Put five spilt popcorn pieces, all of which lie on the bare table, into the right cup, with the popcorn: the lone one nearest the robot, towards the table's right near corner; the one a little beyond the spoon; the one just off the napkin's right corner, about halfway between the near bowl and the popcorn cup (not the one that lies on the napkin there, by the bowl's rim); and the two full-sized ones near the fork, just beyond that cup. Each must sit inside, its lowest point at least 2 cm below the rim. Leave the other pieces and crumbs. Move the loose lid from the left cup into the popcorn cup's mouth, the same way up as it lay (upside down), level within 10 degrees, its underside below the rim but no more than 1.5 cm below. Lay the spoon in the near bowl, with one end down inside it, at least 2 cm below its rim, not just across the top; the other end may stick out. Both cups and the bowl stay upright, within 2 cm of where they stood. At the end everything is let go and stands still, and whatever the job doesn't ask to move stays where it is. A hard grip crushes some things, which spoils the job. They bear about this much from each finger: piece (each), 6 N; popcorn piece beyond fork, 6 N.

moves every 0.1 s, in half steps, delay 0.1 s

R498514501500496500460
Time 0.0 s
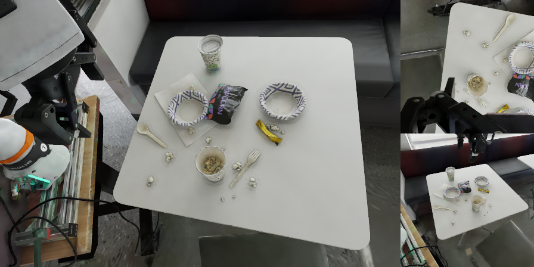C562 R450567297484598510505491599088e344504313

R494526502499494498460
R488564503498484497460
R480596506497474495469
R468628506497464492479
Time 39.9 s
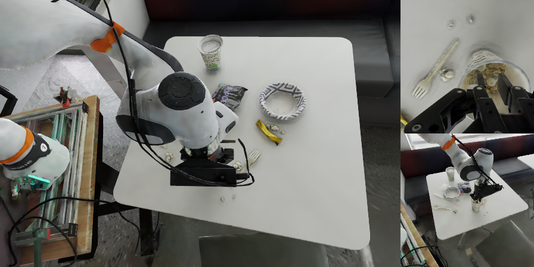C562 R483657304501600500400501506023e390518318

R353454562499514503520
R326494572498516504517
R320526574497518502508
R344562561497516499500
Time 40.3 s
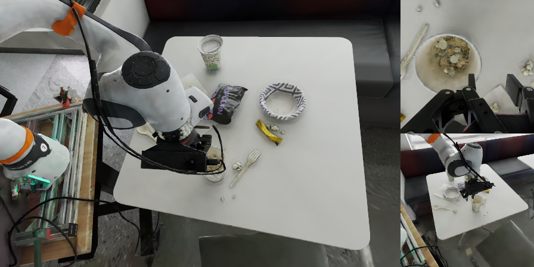C562 R467652313499600502401499511043e378511319

R372586548496514498500
R407594533496512498500
R432596524497510499500
R460586518499508498500
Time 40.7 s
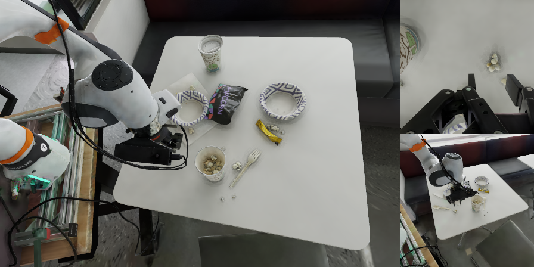C562 R448663321499600501401499516043e375510320

R475580513499508498500
R489562509
R495548503
R500530500
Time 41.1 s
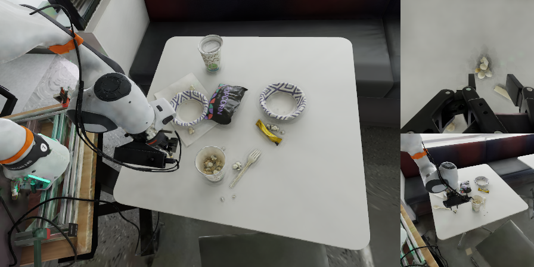C562 R443673323500600501402500519043e382513322

R503516498
R508508497
R508506497
R508506497
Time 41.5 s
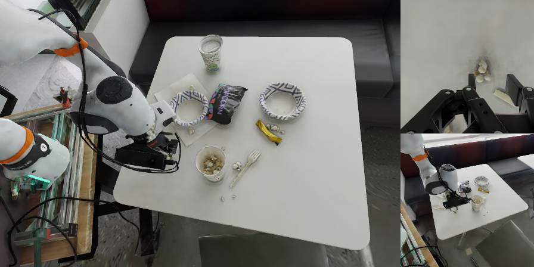C562 R442675323500600501402500519043e384514323

R506506498
R504506500
R503506501
R503504501
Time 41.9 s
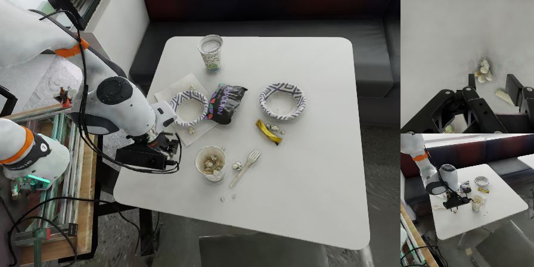C562 R443676323500600501402500520043e384514323

hold
hold
hold
hold
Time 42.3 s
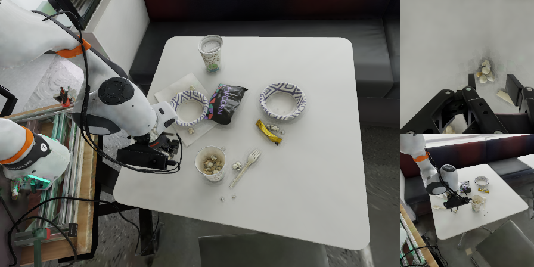C562 R443676323500600501402500520043e385515323

hold
R500510500
R500520500500504500500
R502530499
R502538499498506501500
R503536498
R504530500
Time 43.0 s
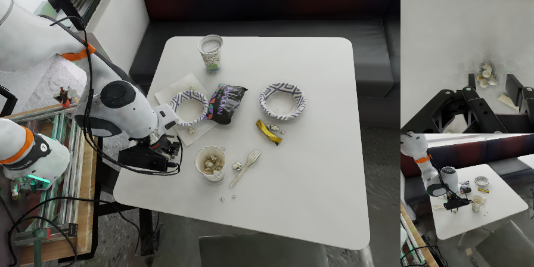C562 R443680323500600501402500521043e388517323

R504518502
R504510502
R502502503
hold
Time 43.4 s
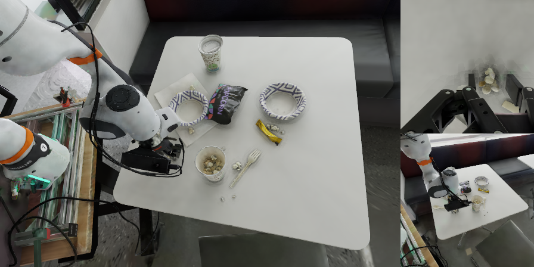C562 R444683322500600500402500521043e391519323

R499498503500504500482
R499498503500504500482
R499498503500504500485
R499498503500504500495
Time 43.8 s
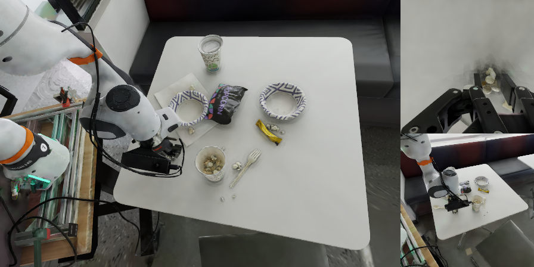C562 R444683322500600500402500522030e391519323

hold
hold
R501486502
R500476500
